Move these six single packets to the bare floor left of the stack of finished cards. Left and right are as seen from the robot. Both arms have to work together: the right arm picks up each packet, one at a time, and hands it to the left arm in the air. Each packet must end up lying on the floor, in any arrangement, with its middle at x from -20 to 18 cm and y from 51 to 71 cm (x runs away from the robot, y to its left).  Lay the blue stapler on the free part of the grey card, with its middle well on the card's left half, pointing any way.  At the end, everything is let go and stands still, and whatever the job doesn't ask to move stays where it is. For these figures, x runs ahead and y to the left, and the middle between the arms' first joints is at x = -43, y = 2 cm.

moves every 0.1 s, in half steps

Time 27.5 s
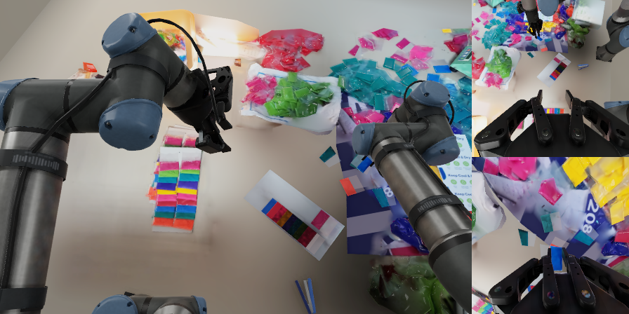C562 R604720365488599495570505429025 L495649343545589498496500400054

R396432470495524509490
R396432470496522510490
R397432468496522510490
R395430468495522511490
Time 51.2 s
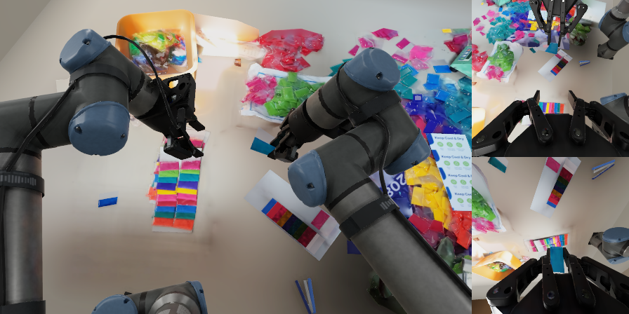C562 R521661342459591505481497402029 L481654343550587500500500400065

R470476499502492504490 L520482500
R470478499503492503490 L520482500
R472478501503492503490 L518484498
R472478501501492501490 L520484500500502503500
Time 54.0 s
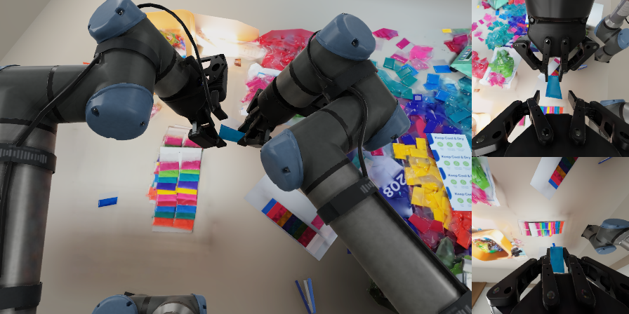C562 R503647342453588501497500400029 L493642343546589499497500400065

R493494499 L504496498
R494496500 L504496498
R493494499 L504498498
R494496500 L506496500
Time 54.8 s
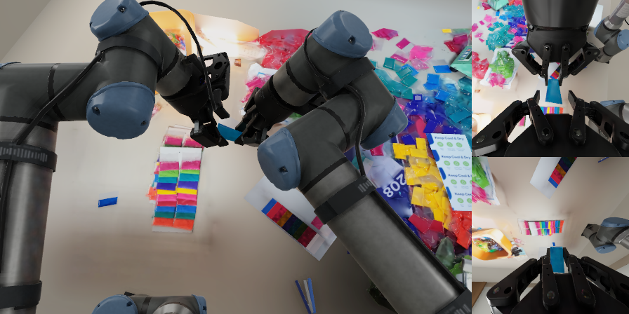C562 R501646342453588501497500400029 L494641343546589499497500400065

hold
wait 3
L500500500500500500460
L500500500500500500460
L500500500500500500460
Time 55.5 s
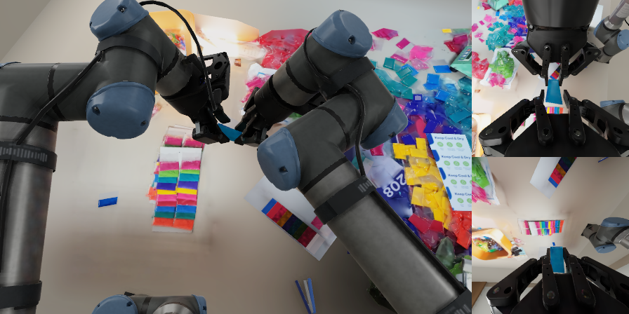C562 R501646342453588501498500400029 L494641343546589499497500400045

L500500500500500500460
L501500499500500500464
L501500499500500500465
R500500500500498500528 L501500499500500500465
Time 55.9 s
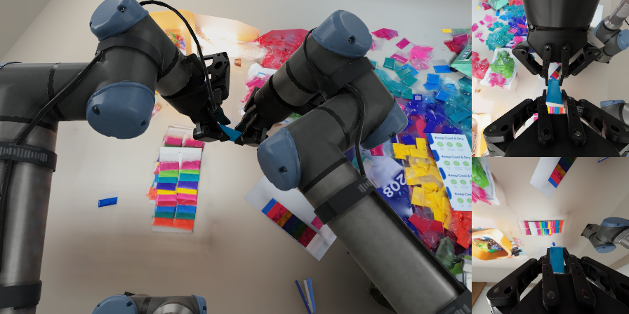C562 R501646342453588501498500400029 L494641343546589499497500400035

R500500500500498500528
R500500500500500500528
R500500500500500500520
R500500500500500500506
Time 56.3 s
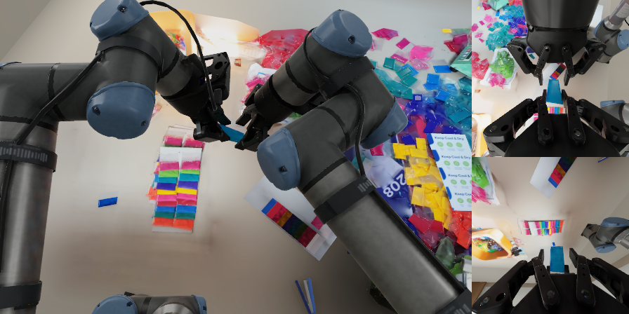C562 R501646342453588501498500400057 L494641343546589499497500400035

hold
hold
hold
L493510513
L470536546496498499490
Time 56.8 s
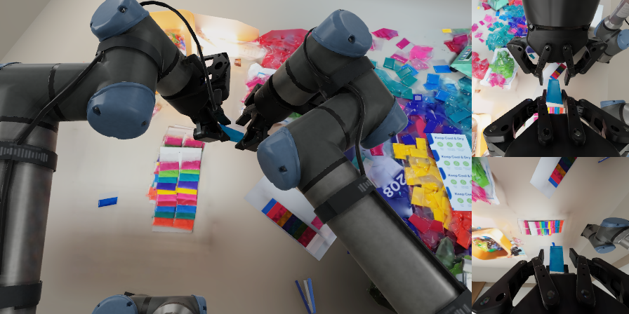C562 R501646342453588501498500400057 L494642344546589499497500400035

L430578591493496496490
L387622627491494492490
L345660642493494487490
L308690637493492485490
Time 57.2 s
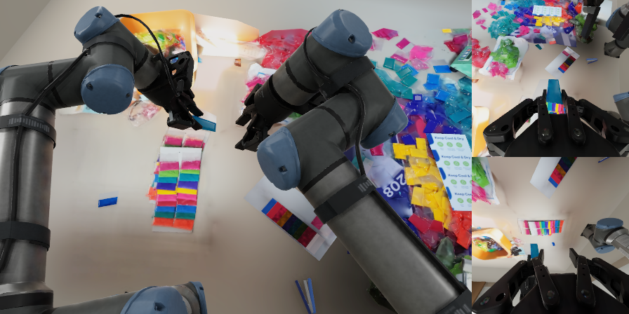C562 R501645342453588501498500400057 L472665366551586496500496400035

L366630585496494490490
L352642566497492486490
L323668549500490483490
L341650539500490483490
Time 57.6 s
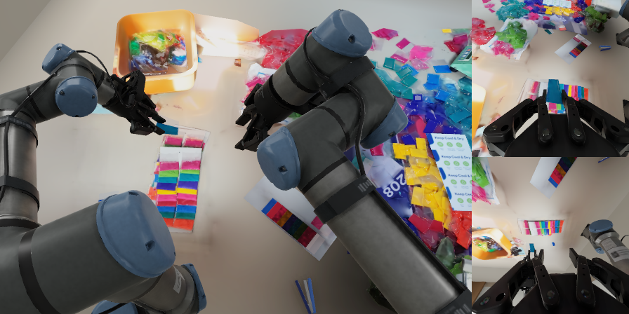C562 R501646342453588501498500400057 L442694379559581498505494400035

L349646513502490483490
L341658492505488480490
L358642489502490483490
L382624473505490483490
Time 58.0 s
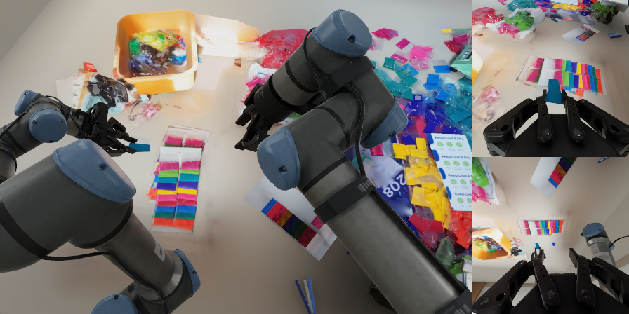C562 R501646342453588501498500400057 L417719378567574503510495401035

L389624460508488483490
L369652444511484480490
L411612448510486487490
L447568466505492491490
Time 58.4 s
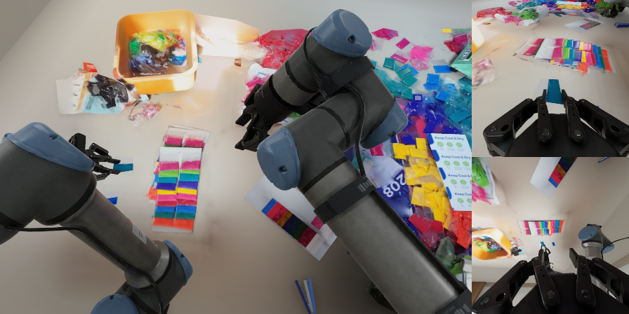C562 R501646342453588501498500400057 L398741370573567513518499402035

L477528484504496496490
L493508496
hold
hold
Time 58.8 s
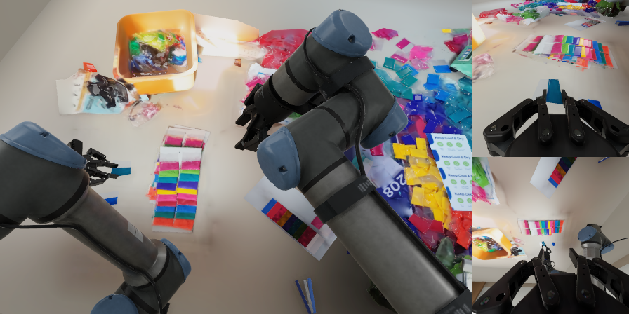C562 R501646342453588501498500400057 L397744368574566515519500402035

hold
R516526518497508497500
R562594557491530489500
R634688603483558478500
R611650578487548482500
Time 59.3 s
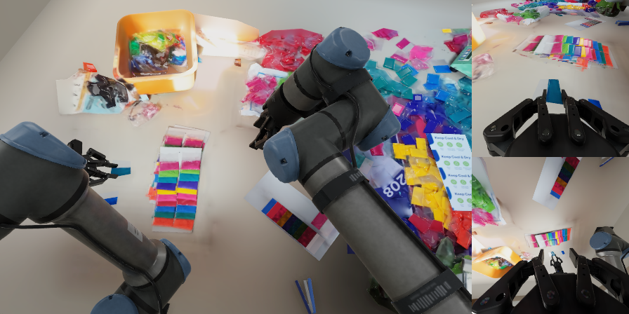C562 R515665353461592504477495403057 L396744368574566515519500402035

R657692579483560478500
R719742566480580472500
R701716554481570476500
R714710514482572475500
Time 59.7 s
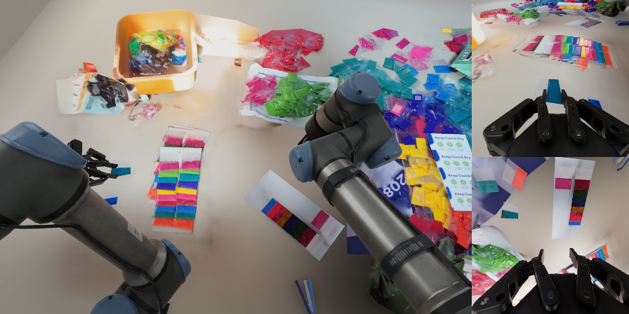C562 R548702364477597507438491422057 L396744368574566515519500402035

R739720476482576472500
R713694474482568475500
R680654448487558479500
R654628437488552483500
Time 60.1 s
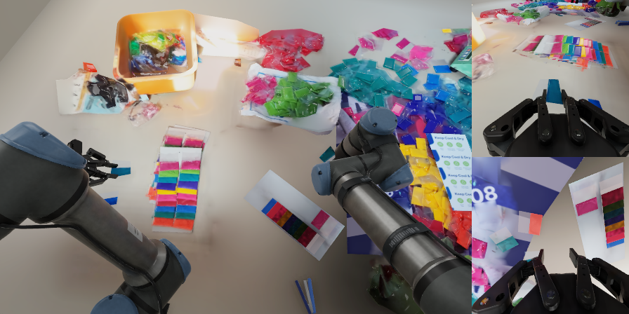C562 R584735358494600503411496454057 L396744368574566515519500402035

R658630427488550483500
R569554466496522493500
R517514491
hold
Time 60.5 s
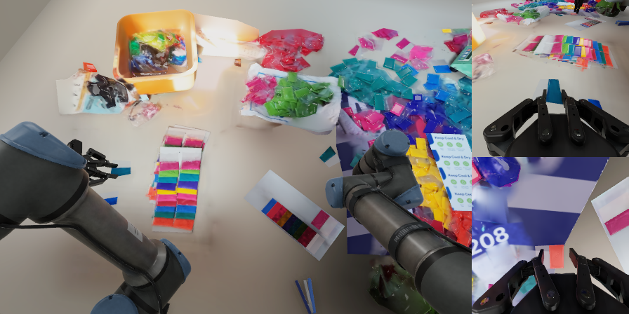C562 R598747352499600500405499469057 L396744368574566515519500402035

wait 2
R501502499
R500504497 L500504500
R500506497 L500504500
R500506497 L500506500
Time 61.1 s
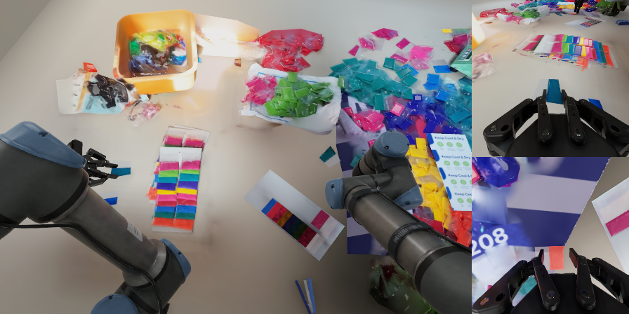C562 R598747351499600500405499469057 L396744368574566515519500402035

R501506499 L500504500
R501504499 L500506500
R501504499 L500504500
R501502499500500500460 L501504499500500500530
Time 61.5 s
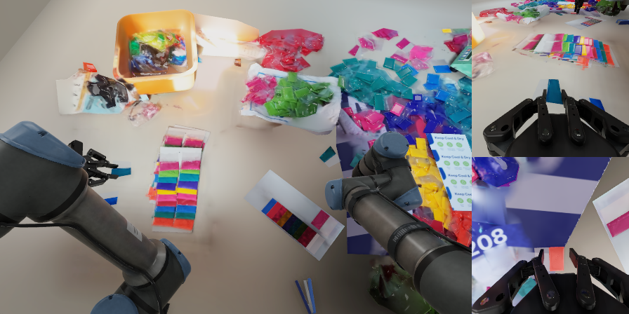C562 R598748351499600500405499469056 L396745368574566515519500402035

R501502499500500500460 L501500499500500500530
R501500499500500500460 L501500499500500500530
R500500500500500500462 L500498500500500500520
R500500500500500500467 L500500500500500500507
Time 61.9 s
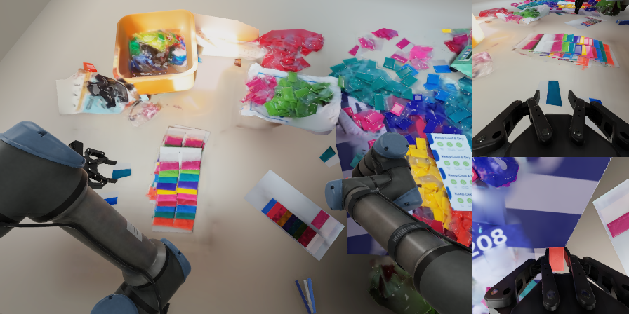C562 R598748351499600500405499469033 L396745368574566515519500402065

R500500500500500500467
R500500500500500500467
R500476500 L501476501
R500452500 L503452500
R465426497504486504490 L535426489499502504500
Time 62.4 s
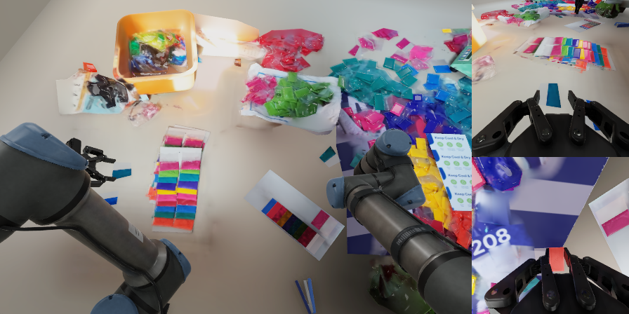C562 R598745351499600500405499469033 L397742368574565515519500402065

R431422494509472508490 L570420479499506510500
R399422490510462513490 L600420468499508513500
R398428488509462514490 L603426468499508513500
R394430487509462514490 L605430465497506511500
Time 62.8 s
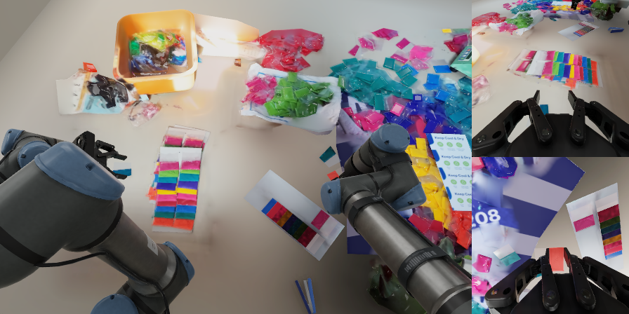C562 R582729349491599505414495449033 L413726363570571511515501401065

R394430487510462513490 L607430466497508511500
R394430487510462513490 L605430465499508513500
R394430487510462513490 L607430466500508511500
R394428487509460514490 L605430465500506511500
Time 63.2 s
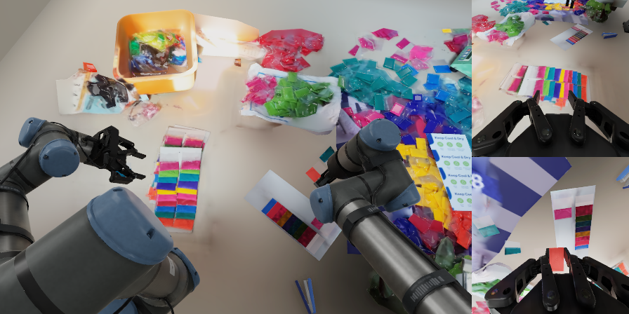C562 R562717347482598508430493429033 L433713357564576508511501401065

R392428488510462513490 L607432466497506511500
R395428488509462514490 L607430466499508513500
R394428490512462514490 L607432466499508513500
R394428490510462515490 L607430466500508511500
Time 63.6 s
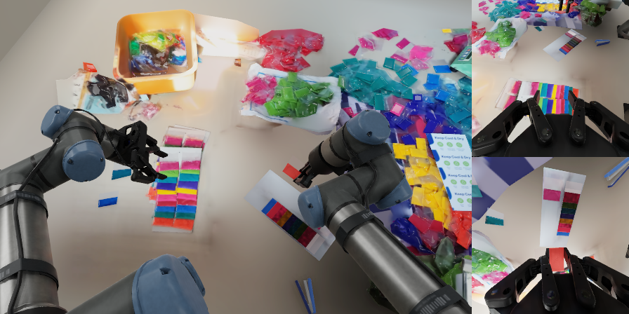C562 R543704345471595508450492414033 L452700351559581505506501400065

R392428488510462513490 L607430469497506511500
R394428490510462513490 L607428472497508511500
R394428490510462513490 L606430474499508513500
R394428492509462514490 L607430475499508513500
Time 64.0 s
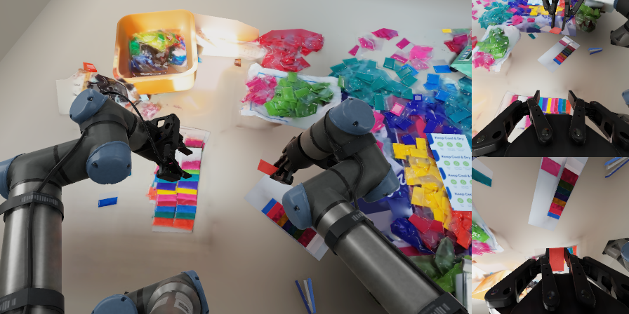C562 R524691343462592506472495404033 L471687346553585501501501400065

R392428494509462514490 L608430479499506513500
R405436498510460513490 L597436488499506513500
R416446498510462513490 L585444492500508511500
R436458500506476508490 L564458497499506507500
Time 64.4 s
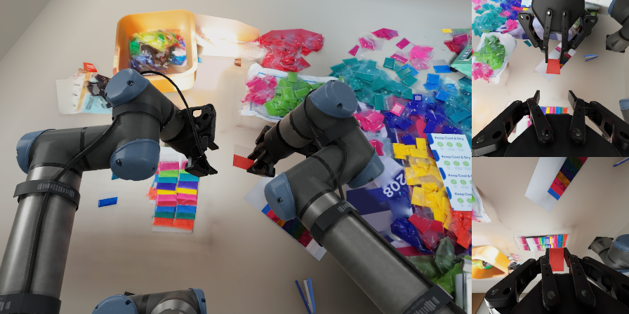C562 R508680342454589502496500400033 L488676343546589499497500400065

R448466500502490504490 L552466497
R466478501 L535480498
R475484501 L527484498
R487494499 L514492500
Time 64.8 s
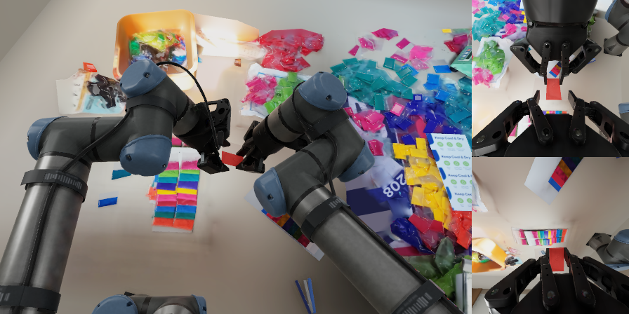C562 R502676343453588501498500400033 L494672343545589498496500400065

R493496499 L507496501
hold
hold
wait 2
L501500499500500500460
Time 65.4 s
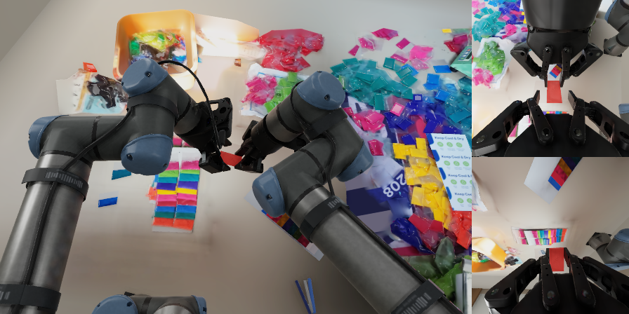C562 R501676342453588501498500400033 L495672343545589498496500400064

L500500500500500500460
L500500500500500500460
L500500500500500500460
L500500500500500500467
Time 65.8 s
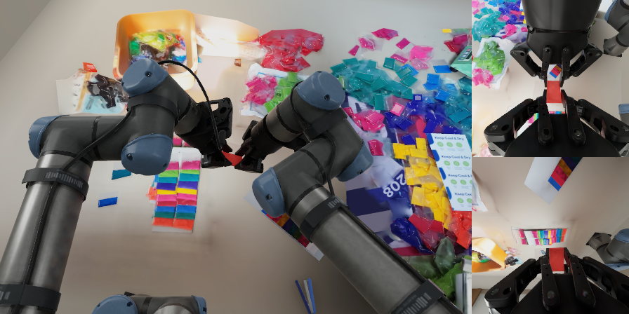C562 R501676342453588501498500400033 L495672343545589498496499400033

L500500500500500500467
R500498500500500500525 L500500500500500500468
R500498500500500500525
R500498500500500500525
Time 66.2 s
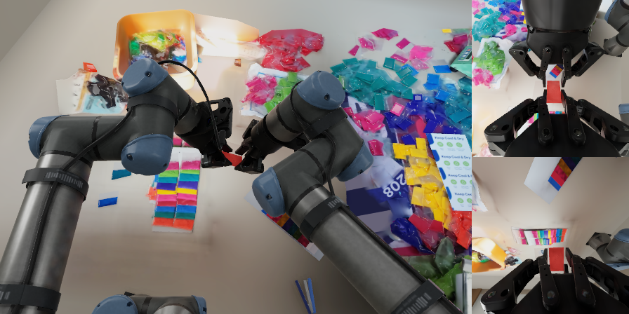C562 R501676342453588501498500400047 L495672343545589498496500400033

R500500500500500500516
hold
hold
hold
L492506514
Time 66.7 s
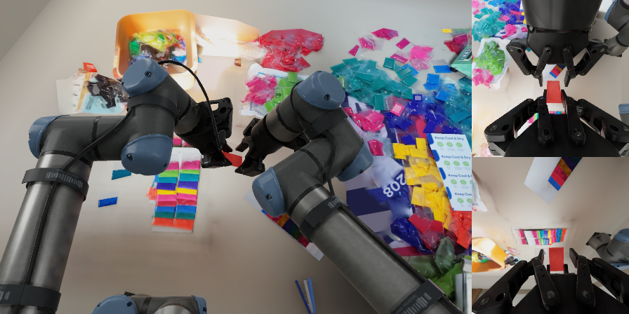C562 R501676342453588501498500400057 L495672343545589498496499400033

L470524552498498496490
L432552603496496493490
L390586647494492486490
L347616672493490482490
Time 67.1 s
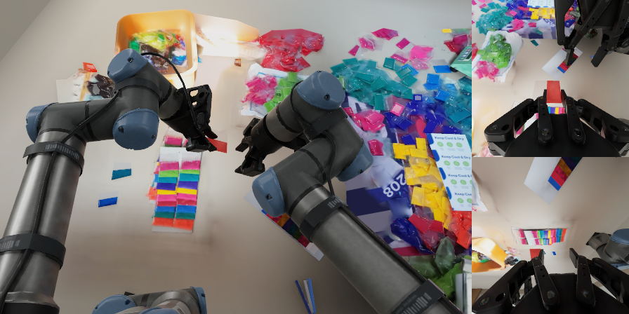C562 R501676342453588501498500400057 L481683362550586497499497400033

L306644677495488476490
L362598612498492484490
L344610597501490482490
L314634588504486479490
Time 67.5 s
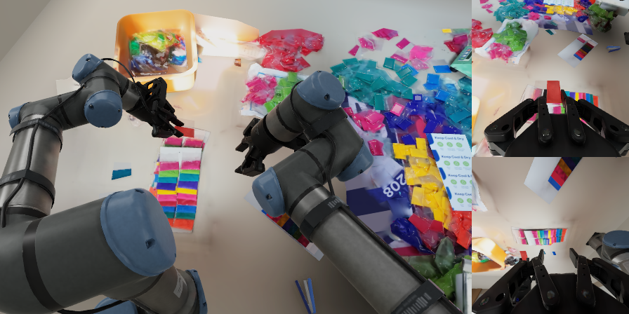C562 R501676342453588501498500400057 L458700382559581498503495400033

L333620576502488480490
L341620550504488482490
L334626535507486481490
L291664527511480477490
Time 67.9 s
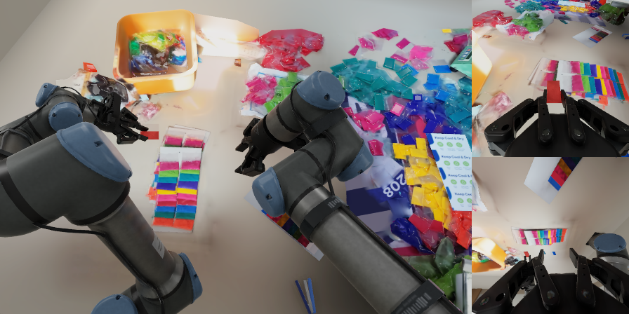C562 R501676342453588501498500400057 L419729395570571507513497401033

L342628506511484483490
L401582499507490490490
L456536500503496494490
L489508500
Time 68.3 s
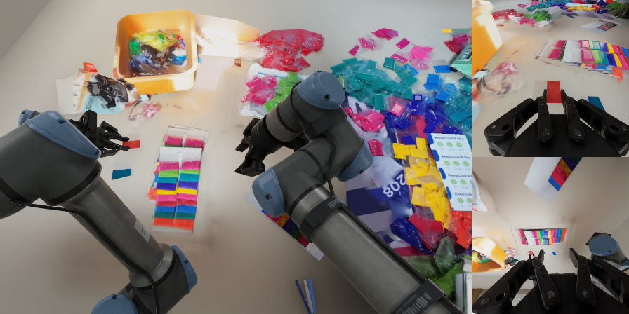C562 R501676342453588501498500400057 L402743395574566514519500402033

hold
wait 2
R503502503
R510510513504496498500
R525520526507492496500
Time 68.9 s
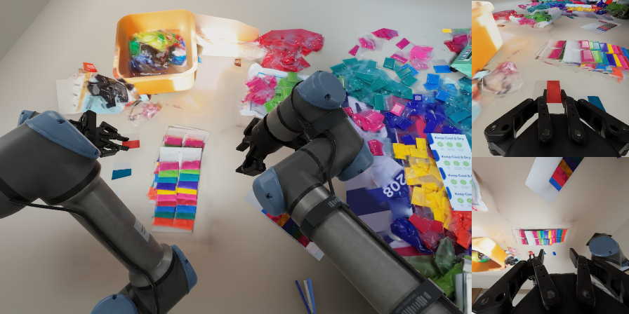C562 R502677344453588501499501400057 L402743395574565514519500402033

R541534544510490493500
R555546555513486490500
R568554565514482488500
R581562572517478485500
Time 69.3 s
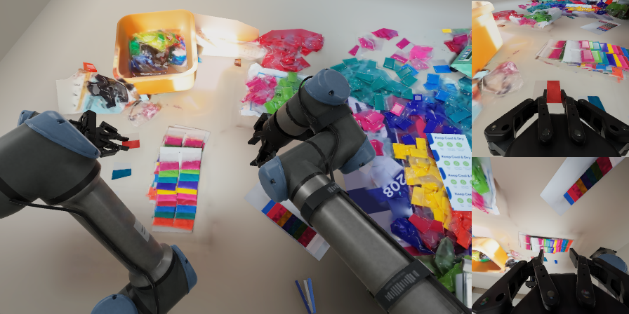C562 R512685353459591504509509401057 L402743395574565514519500402033

R597568578515476484500
R609578580515474481500
R621582579515472481500
R630588575514468480500
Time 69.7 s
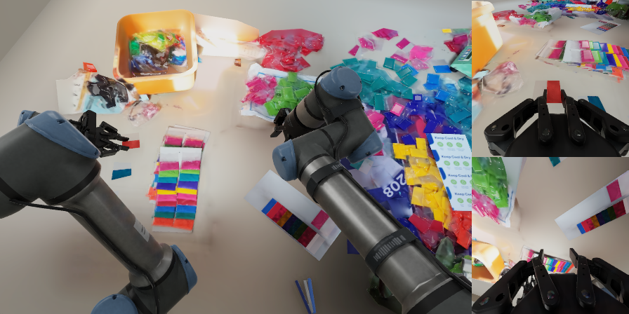C562 R532699367469595507527516405057 L402743395574565514519500402033

R639590572512466479500
R646592565511466477500
R651594556508466477500
R657592547504464479500
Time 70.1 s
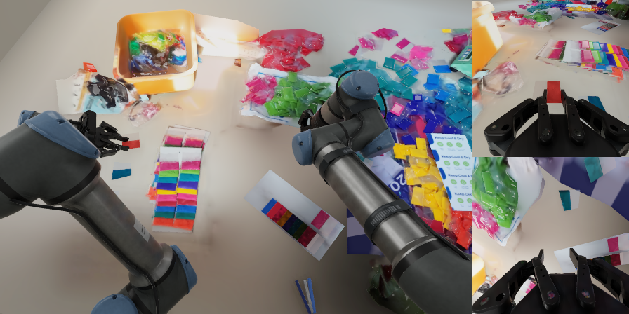C562 R559716379481598508550517415057 L402743395574565514519500402033

R656592539501464479500
R653588528500464480500
R645584519500466483500
R637578512498468484500
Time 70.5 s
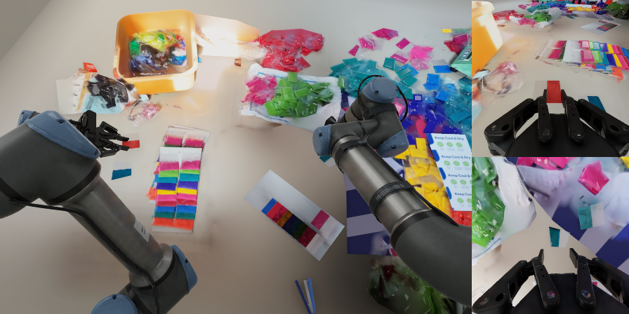C562 R586731384491600505569509428057 L402743395574565514519500402033

R627574506497472486500
R613564500495474487500
R598556496494478492500
R579544495496482493500
